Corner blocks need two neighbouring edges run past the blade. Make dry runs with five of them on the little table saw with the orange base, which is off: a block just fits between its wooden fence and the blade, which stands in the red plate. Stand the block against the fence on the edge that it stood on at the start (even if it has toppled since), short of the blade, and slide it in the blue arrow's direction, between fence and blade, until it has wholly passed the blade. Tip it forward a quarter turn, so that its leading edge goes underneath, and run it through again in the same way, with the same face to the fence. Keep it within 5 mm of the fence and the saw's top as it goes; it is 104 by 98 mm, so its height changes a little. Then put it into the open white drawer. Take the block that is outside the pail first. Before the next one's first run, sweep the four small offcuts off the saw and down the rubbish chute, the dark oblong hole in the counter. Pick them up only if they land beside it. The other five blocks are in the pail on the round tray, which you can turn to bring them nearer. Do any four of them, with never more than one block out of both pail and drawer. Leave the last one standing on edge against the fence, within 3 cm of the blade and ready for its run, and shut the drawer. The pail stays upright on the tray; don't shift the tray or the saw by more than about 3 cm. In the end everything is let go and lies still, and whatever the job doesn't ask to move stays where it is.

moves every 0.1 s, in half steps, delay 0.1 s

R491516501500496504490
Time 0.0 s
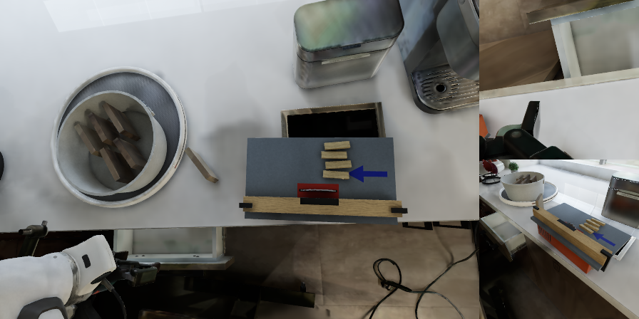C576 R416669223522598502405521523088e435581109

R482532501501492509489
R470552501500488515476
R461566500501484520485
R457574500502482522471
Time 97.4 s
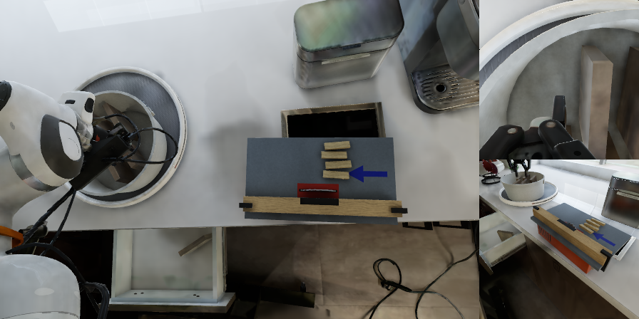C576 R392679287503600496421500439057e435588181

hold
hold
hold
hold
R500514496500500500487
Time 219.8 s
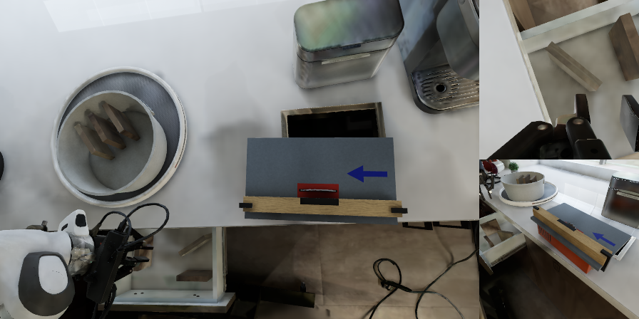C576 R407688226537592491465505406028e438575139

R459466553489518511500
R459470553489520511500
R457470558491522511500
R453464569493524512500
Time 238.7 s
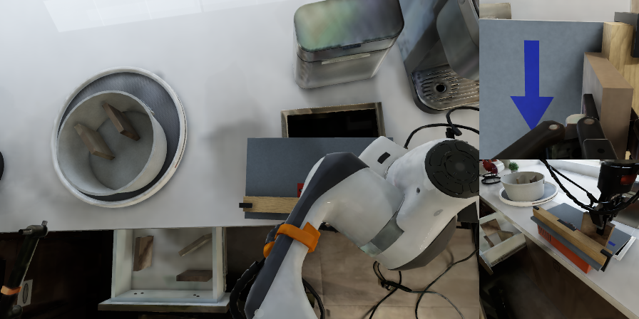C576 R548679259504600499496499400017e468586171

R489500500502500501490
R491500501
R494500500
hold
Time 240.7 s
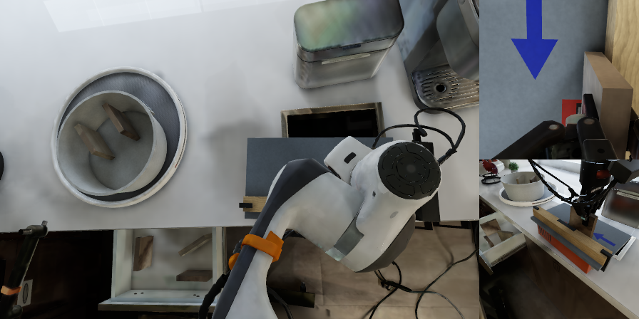C576 R533679260502600500495500400017e462583166

R464498498
R464498498
R464498498
R465498497
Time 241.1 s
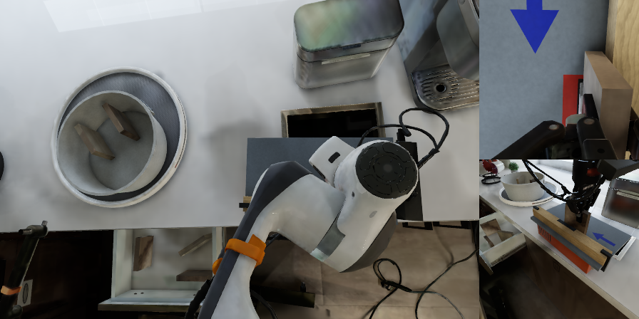C576 R526680260502600500495500400017e460581164

R465498497
R465498497
R465496497
R465496497
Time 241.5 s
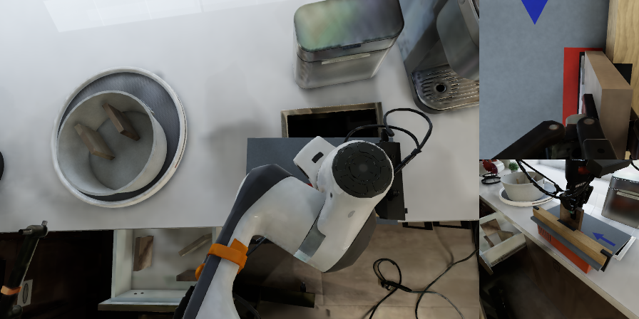C576 R520680260502600500495500400017e458580162

R465496497
R467496497
R467496497
R467496497
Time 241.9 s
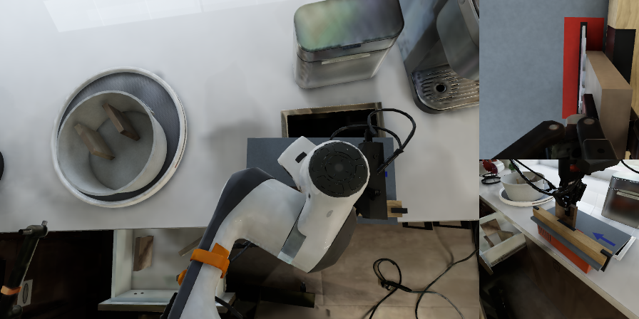C576 R513680261502600500495500400017e456579160

R467496497
R467496497
R466496499
R466496499
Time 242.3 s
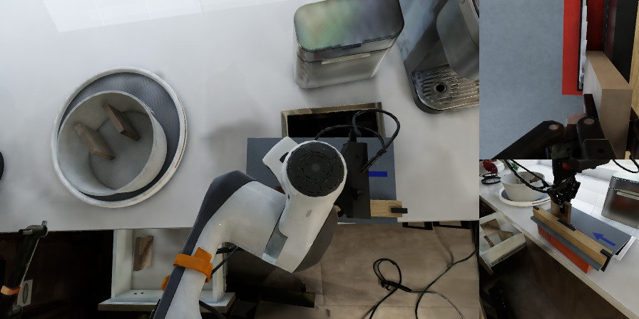C576 R506680261502600500495500400017e454578158

R468496500
R468496500
R468496498
R481496499
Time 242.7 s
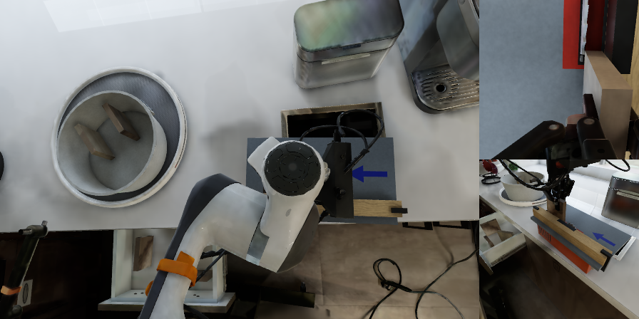C576 R499680261502600500495500400017e452578156

R484496498
R487496499
R487496501
R493496501
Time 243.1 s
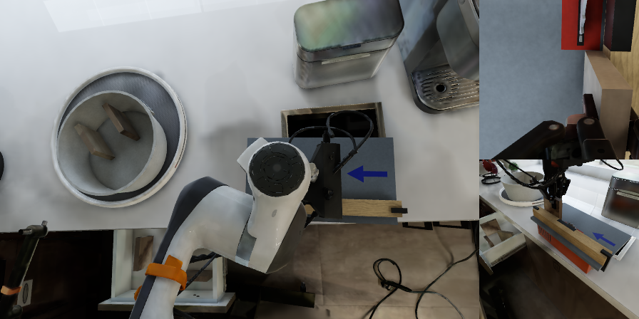C576 R495680261502600500495500400017e451577155

R493496501
R493496501
R493496501
R497494501
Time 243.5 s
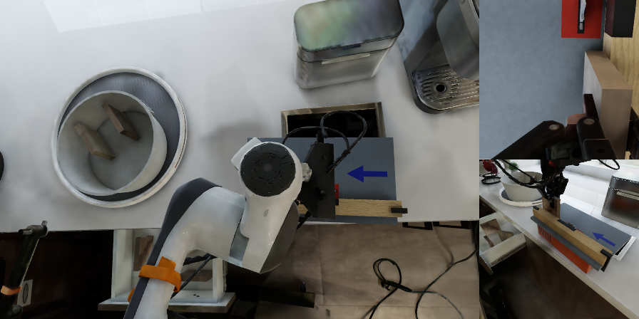C576 R492680261502600500495500400017e450577155

R499492502
R500492504500498494490
R503492503500498494490
R506494502
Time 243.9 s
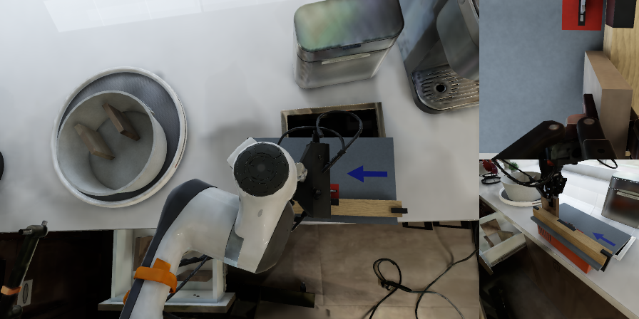C576 R491680261502600500495500400017e450577154

R508494501
R510494502
R510496502
R507496503
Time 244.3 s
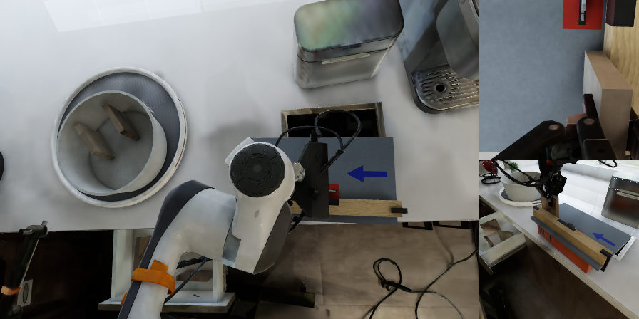C576 R491679261504600500496500400017e450577154

R506496502
R503498503
R501498503
hold
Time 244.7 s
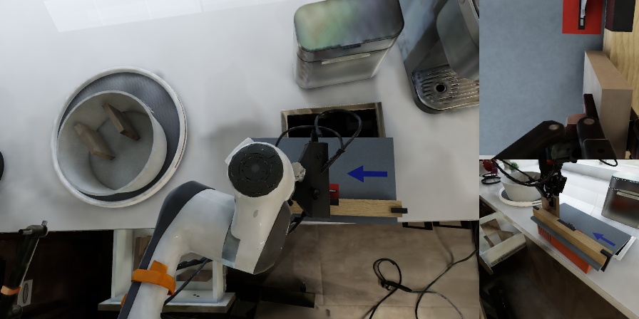C576 R492679261505600500496500400017e450577154

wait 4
R501480507501500503490
R503462510
R511448511
R517442507500502506490
R540454503498500506490
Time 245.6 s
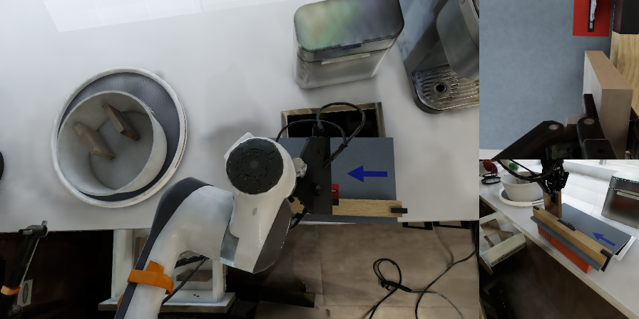C576 R493674264505600502496502400017e450577153

R561468499497500507490
R581486496497498507490
R593500499495496507490
R590508502494496509490
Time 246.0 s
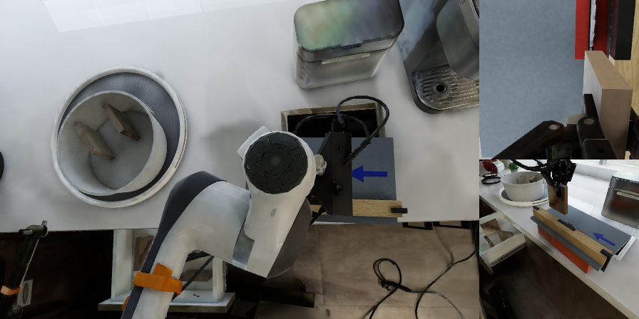C576 R503667263506600503494504400017e451577154

R590512506494494509490
R591512509494494509490
R589510508494494509490
R591508509496494509490
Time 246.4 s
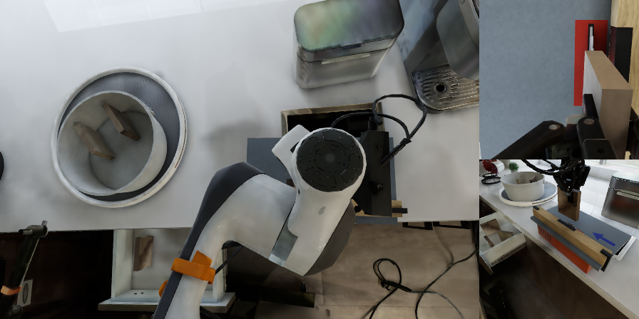C576 R516668263507600502493503400017e455579159

R593508510496494509490
R591508509496494509490
R593508510496494509490
R593510510496494509490
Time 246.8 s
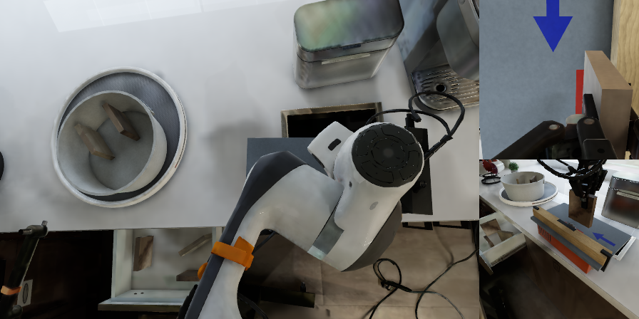C576 R532668264506600501494502400017e461582165

R589510510496494509490
R587518509496494509490
R582524509496494509490
R559522509497494507490
